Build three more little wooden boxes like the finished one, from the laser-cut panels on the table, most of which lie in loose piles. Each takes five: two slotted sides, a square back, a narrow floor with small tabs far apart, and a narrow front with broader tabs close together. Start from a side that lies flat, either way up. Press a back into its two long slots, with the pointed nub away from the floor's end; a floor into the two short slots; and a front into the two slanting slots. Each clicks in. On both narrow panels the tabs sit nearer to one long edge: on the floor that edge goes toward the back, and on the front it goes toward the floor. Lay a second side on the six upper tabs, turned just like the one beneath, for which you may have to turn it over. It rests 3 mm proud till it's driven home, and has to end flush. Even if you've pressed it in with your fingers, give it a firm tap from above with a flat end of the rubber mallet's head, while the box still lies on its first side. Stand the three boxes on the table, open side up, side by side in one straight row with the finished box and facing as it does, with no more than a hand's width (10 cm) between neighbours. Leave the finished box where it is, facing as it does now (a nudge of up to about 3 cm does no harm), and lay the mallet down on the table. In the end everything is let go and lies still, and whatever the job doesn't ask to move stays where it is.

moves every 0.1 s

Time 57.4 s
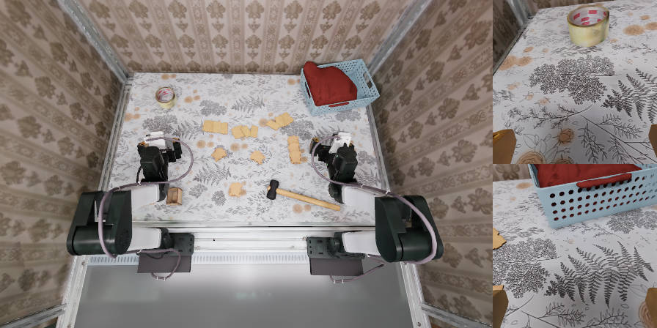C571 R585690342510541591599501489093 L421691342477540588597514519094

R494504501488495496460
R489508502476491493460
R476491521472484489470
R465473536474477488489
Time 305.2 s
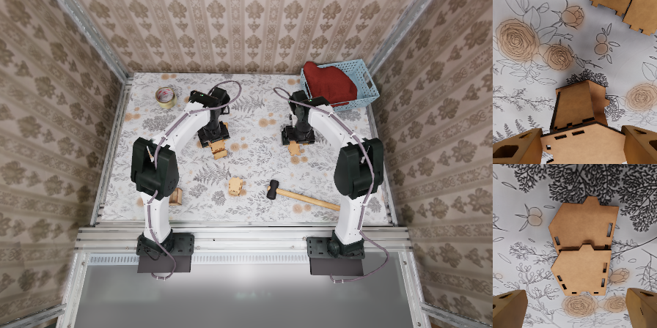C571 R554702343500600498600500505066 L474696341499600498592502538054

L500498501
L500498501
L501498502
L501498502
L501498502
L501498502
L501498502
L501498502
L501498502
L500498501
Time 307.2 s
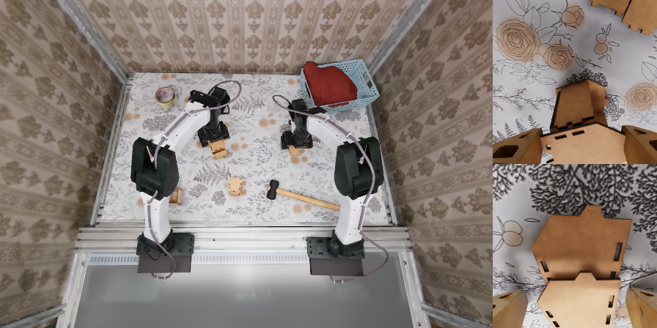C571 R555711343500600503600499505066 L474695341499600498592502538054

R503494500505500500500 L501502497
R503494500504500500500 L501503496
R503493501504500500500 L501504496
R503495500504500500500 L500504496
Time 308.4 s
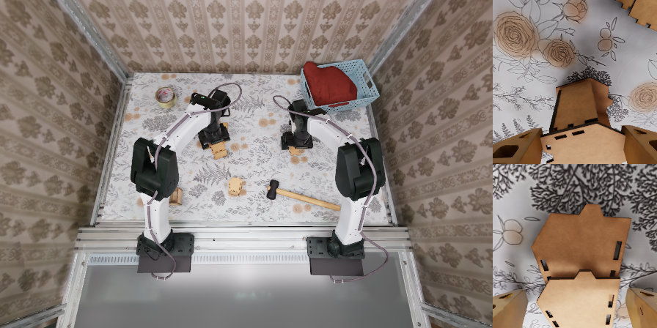C571 R555711343500600505600500505066 L474697339498600498592502539054

R503500500 L500497501
R503501500 L500498501
R503502499
R503502498
R503502498
R503502498
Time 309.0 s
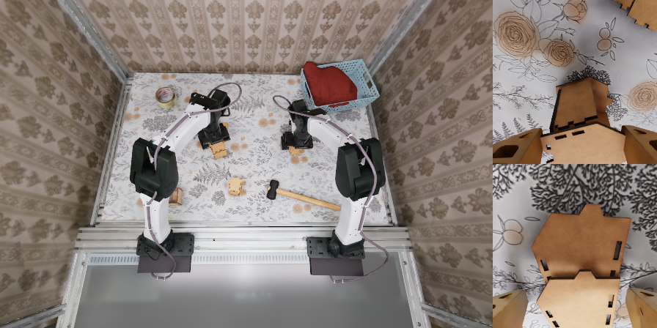C571 R555711343500600505600500505066 L474697339499600498592502539054

R504502498
R504502498
R503502499
R503502498
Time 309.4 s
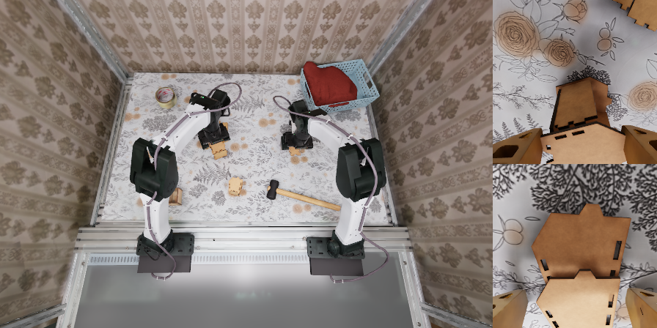C571 R555711343500600506600500505066 L474697339499600498592502539054

R503502498
R503502498500500499475 L501501500
R503502498500500499475 L501501501
R503502498500500499488 L501502500
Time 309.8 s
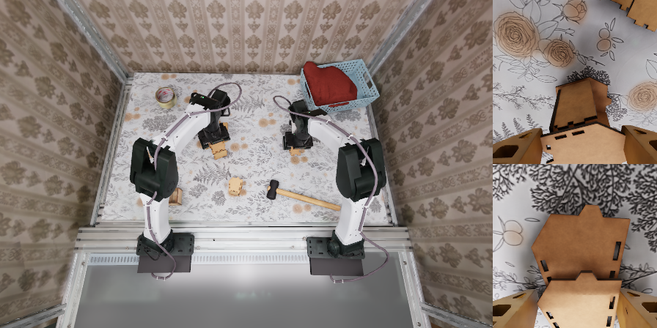C571 R555711343500600506600500505051 L474697339499600498592502539054

R503502498500500499491 L500503500
R503502498500500499491 L500504500
R503502498500500499491 L500504499
R503502498 L500504499
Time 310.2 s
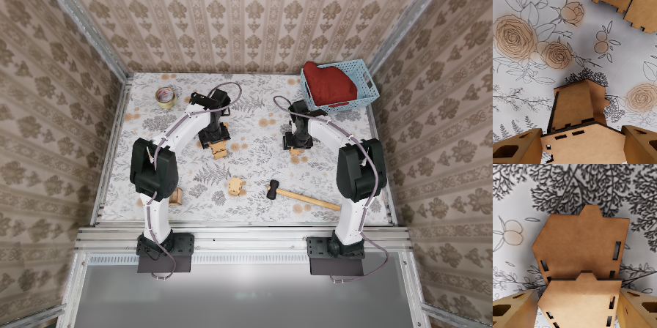C571 R555711343499600507600500505051 L474697340499600499592501540054

R503502498 L500505498
R503502498 L499505498
R503502498 L499505498
R503502498 L500504498
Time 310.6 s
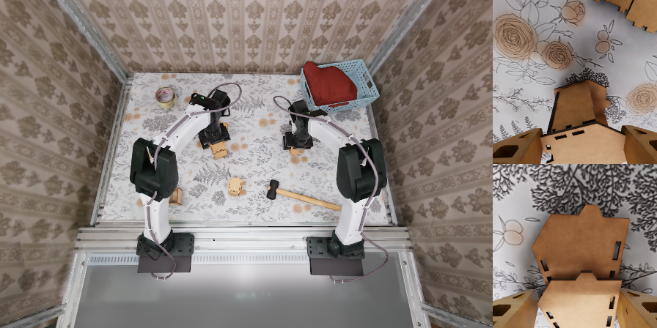C571 R555711343499600507600500505051 L474697340499600499592501540054

R503502498 L500504499
R503502498 L500503499
R503502498 L500504499
R503502498 L500503499
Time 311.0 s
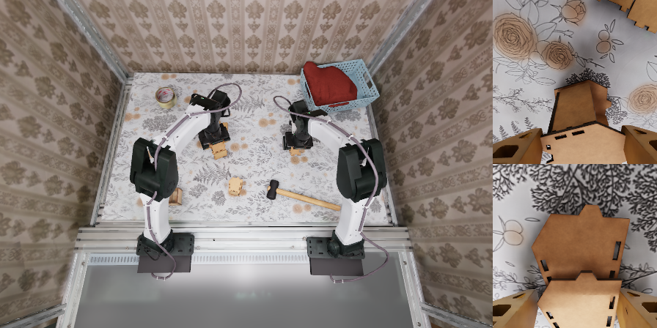C571 R555711343499600507600500505051 L474698340499600499592501540054

R503502498 L500504499
R503502498 L500503499
R503502498 L500503499
R503502498 L500503499
R503502498 L500503499
R503502498 L500502499
R503502498 L500502499
R503502498 L500502499
R503502498 L500502499
R503502498 L500502499
R503502498 L500502499
R503502498 L500502499
R503502498 L498509497497500501490
R503502498 L497515494495500502490
R503502498 L493532488491500505490
R503502498 L490548481486500507490
R503502498 L485565472481500510490
R503502498 L480582463477500513490
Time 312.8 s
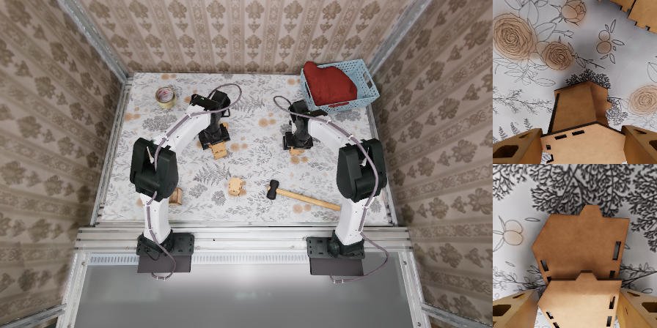C571 R555711343499600507600500505051 L474698340499600499592501540054

R503502498 L484581465478500514490
R503502498 L488575469480501515490
R503502498 L487575473479501513490
R503502498 L487576479478500511490
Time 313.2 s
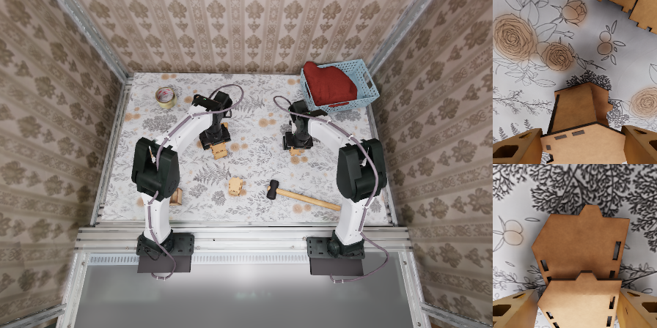C571 R555711343499600507600500505051 L474699340496600499592504540054

R503502498 L483575475477500508490
R503502498 L479575472477500506490
R503502498 L478574464479500506490
R503502498 L474573458479500506490
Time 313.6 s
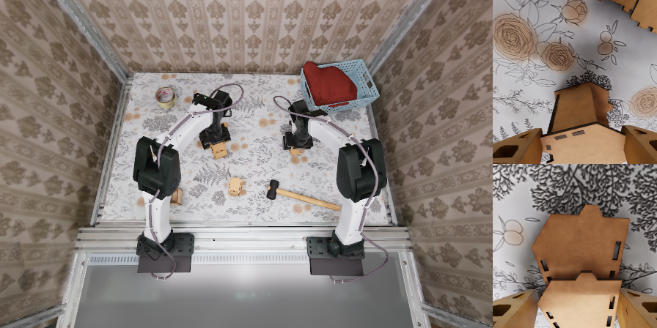C571 R555711343499600507600500505051 L474699340497600498592504539054

R503502498 L474573453479501508490
R503502498 L476572450478501510490
R503502498 L479572453477501513490
R503502498 L482572455476501515490
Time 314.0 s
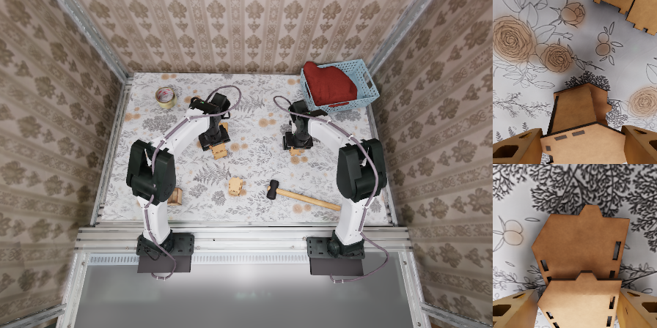C571 R555711343499600507600500505051 L474699340499600504592500539054

R503502498 L481572461474500513490
R503502498 L481573466473500511490
R503502498 L481573465473500511490
R503502498 L481573464474500511490
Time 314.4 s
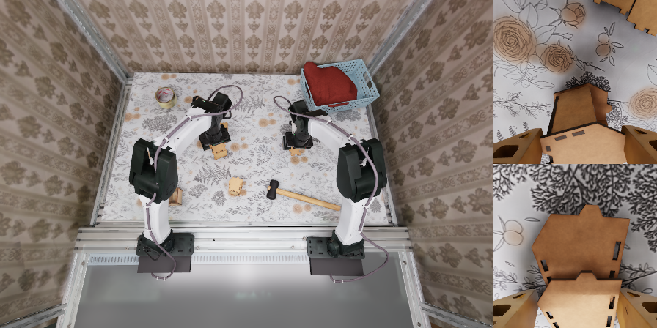C571 R555711343499600507600500505051 L474699340497600502592502539054

R503502498 L488550475481500507490
R503502498 L494527487488500503490
R503502498 L498509494493500500490
R503502498 L501494499497501498490
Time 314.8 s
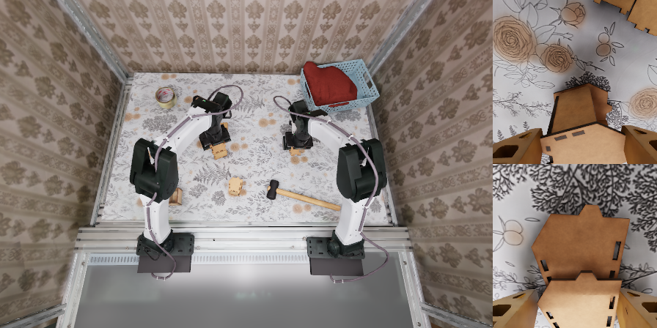C571 R555711343499600507600500505051 L474699340497600502592502539054

R503502498 L501497499497501498490
R503502498 L501498498497500498490
R503502498 L501498498497500498490
R503502498 L501498498497500499490
R503502498 L501498498497501499490
R503502498 L501498498497501498490
R503502498 L500498499497500498490
R503502498 L501498498497500499490
R503502498
R503502498 L498499502
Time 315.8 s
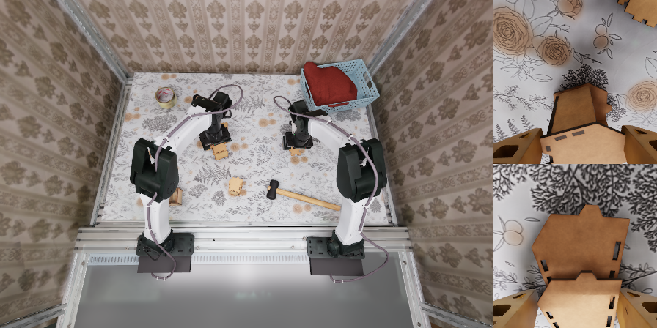C571 R555711343499600507600500505051 L475698339499600499592501539054

R503502498 L497501502
R503502498 L497501502
R503502498 L498500502
R503502498 L499500502
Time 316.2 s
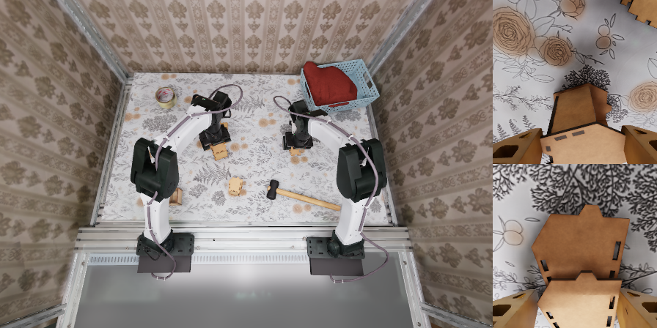C571 R555711343499600507600500505051 L475698339499600498592502539054

R503502498 L499500502
R503502498
R503502498
R502491499 L500500501500500500514
R501480501 L500500501500500500510
R497470495499487498490 L500500501500500500506
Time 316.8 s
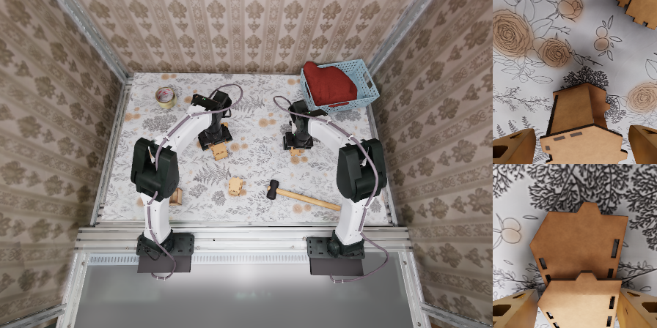C571 R555711342500600506600500505051 L475698339499600498592502539065

R492461489498475498490
R485465481498463498490 L500494500
R480469476498456499490 L499487500
R476478471498453500490 L503477503497486498500
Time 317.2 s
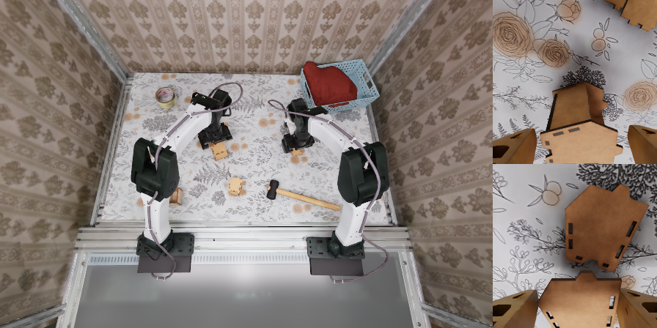C571 R553705338501600504594498535051 L475696340499600499592501540064

R478489466497454499490 L506471505494472495500
R483497465496458499490 L510477515494460492507
R484499469497461500490 L511487520492454490507
R485499477498466502490 L511499522490451490500
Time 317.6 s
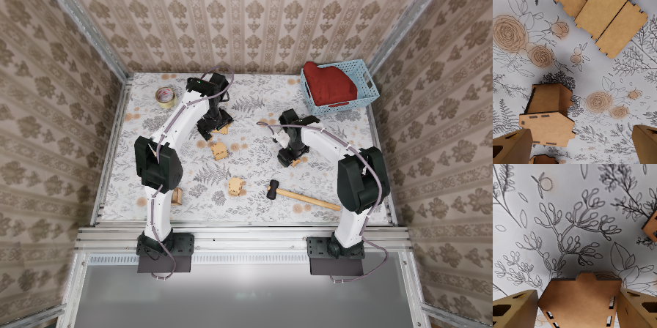C571 R549707327504600497573499568051 L478688350508600500573494568070

R484498483500469503490 L512505523489450489500
R485501489502475504490 L511508522488450488500
R486503490502480504490 L511507522488450488500
R488502493502486504490 L509508522489452487500
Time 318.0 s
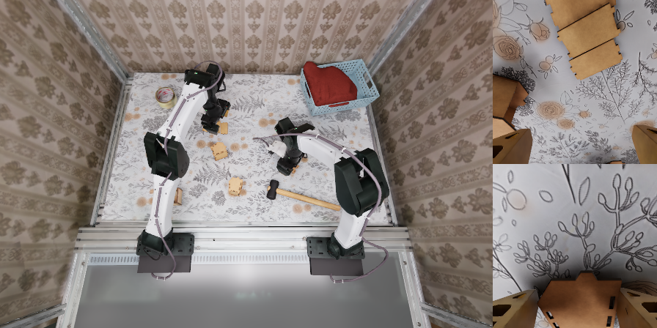C571 R548711321505600495557501582051 L480691361519598500534493594070

R490501496502490504490 L508510522489455487500
R491500497501493503490 L507516522494466489500
R490499497500494503490 L508521526499477490500
R490499497500495503490 L506527511498486494500
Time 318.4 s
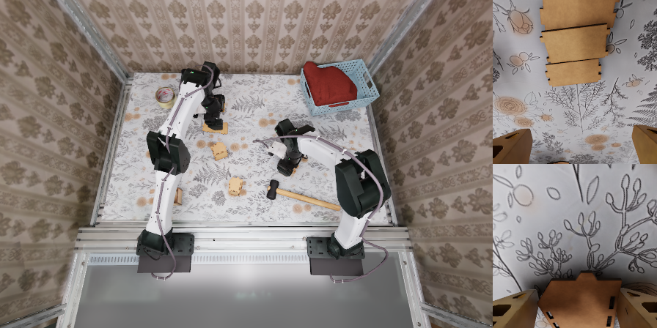C571 R548711321505600497555500584051 L480695367527596503503496600070

R490499497500495503490 L505533499495492497500
R490499497500496503490 L504527494495495498500
R490499497500496503490 L506508500499497497500
R491499497499496503490 L506499504502497496500
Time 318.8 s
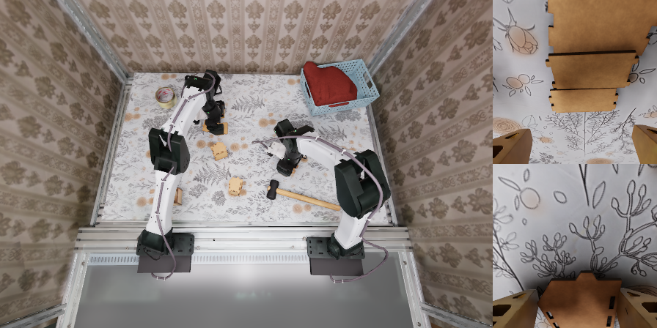C571 R547711321505600497553500585051 L479703366526597498499502600070

R493499497499498503490 L506497503502497496500
R494499498499499503490 L506497502501498497500
R495499498499499503490 L505495501501498497500
R495499498 L505493502502498497500
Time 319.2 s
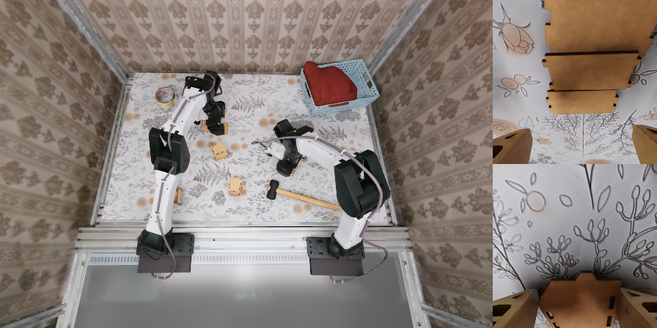C571 R547711321505600497552500586051 L480704366527596498498502600070

R495499498 L504494502
R496499498 L502492501
R497499498 L502489502
R497500499 L501490501
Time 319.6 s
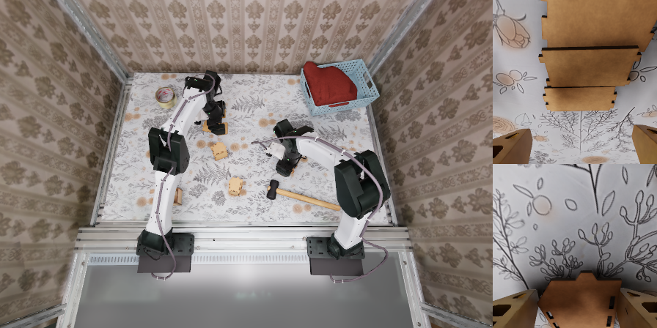C571 R546711321503600497551501586051 L481704366529596499497502600070

R498499499 L500495500
hold
L500504498
L500504498
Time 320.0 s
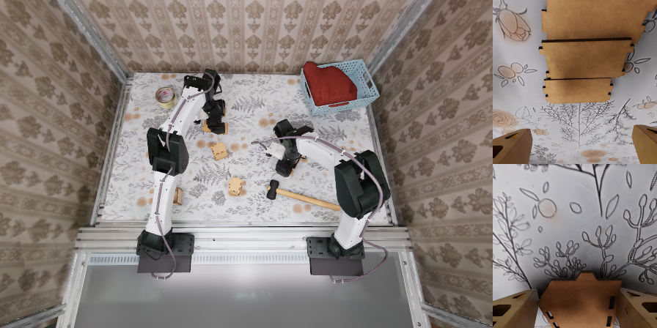C571 R546711321502600496551502586051 L481702366529596501497500600070

L500503499
L500502500
hold
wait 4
R501500500500500499514 L503510501501501502500
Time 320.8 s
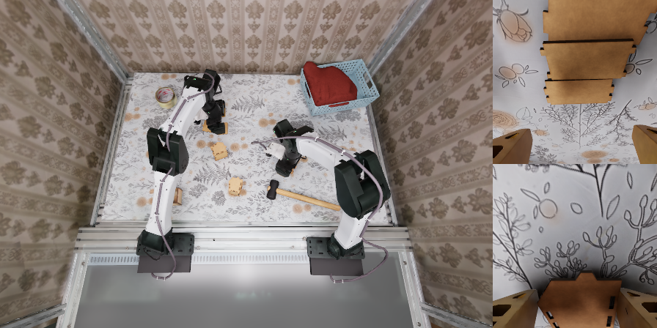C571 R545711321502600496551502586052 L481702366529596501497500600070

R501500500500500499509 L507520502502501503500
R501500500500500499505 L505524499501501504500
R503500501 L502526495498500504500
R503494501 L502518496499500504500
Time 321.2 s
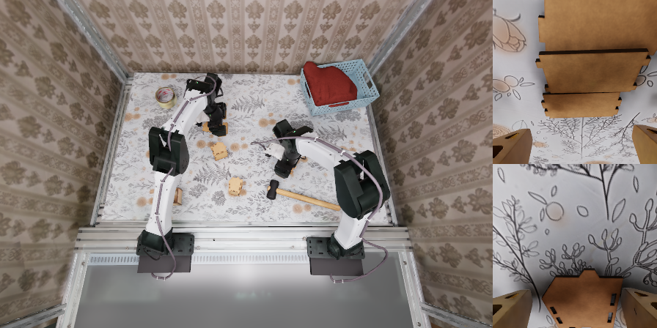C571 R545711320501600496551503586059 L481706366529596500497500600070

R503487501 L501513499500500503500
R499473500501503502500 L500512499499500503500
R495459499503506504500 L500512498499500503500
R494459501504506505500 L500512498499500503500
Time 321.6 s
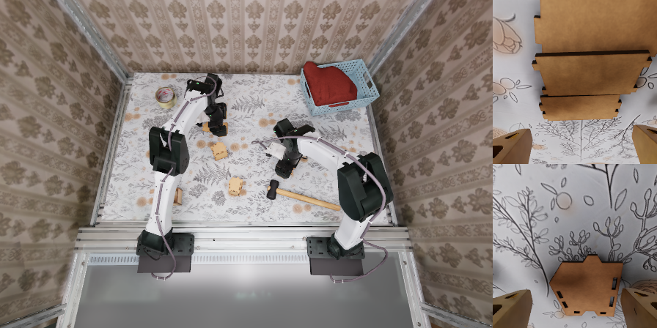C571 R545706319500600496551503586059 L482707366529596501497500600070

R491457502506507507469 L500512498499500503500
R490462500506507508469 L500513497499500503500
R490466499506507508485 L500513497499500503500
R491470500506506508500 L500513496498500504500
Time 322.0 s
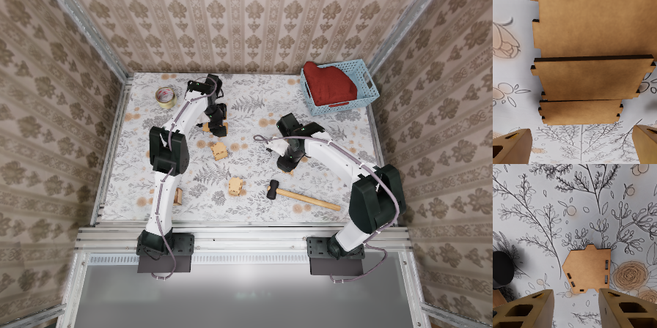C571 R542696320492600503555501584029 L481708366529596501497500600070

R494475498505505507500 L500509498499500503500
R496480496504505505500 L500508499
R497484495503504504500 L499508499
R497486495503504504500 L499508499
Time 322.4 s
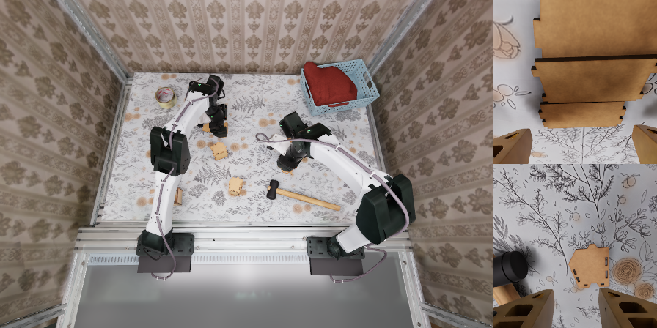C571 R541690319488599508556501583029 L482709366527596501497500600070

R498487496503503504500 L499507499
R498489497503503503500 L499504499
R498491500503503503500 L500503499
R498493501502503502500
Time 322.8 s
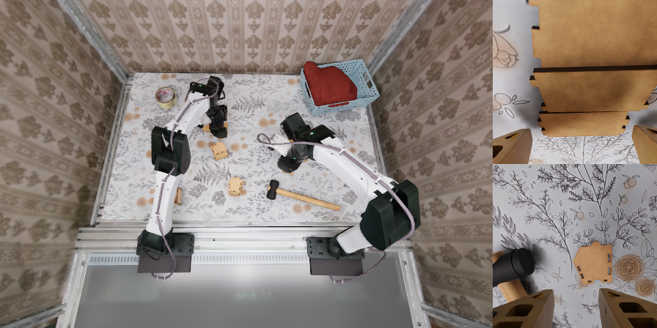C571 R541688317486599509557501582029 L482710366527596500497500600070

R498495502502503502500 L500502499
R498495502502503502500 L500503499
R498495502502503501500 L499504499
R498495503502503501500 L499503499
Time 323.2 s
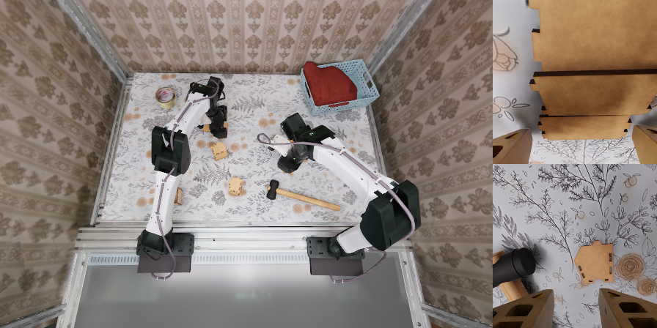C571 R541688317486599509557501582029 L482711366527596500497501600070

R499495503502502501500 L499503499
R500496503 L499503498
R500497502 L499503498
R500498502 L499503498
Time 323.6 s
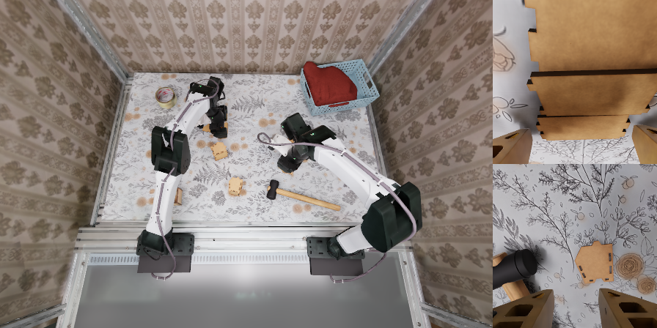C571 R540687317485598510559501581029 L482711366527596501497500600070

L499503498
L499503498
L499503497
L499503497
L499503498498500501478
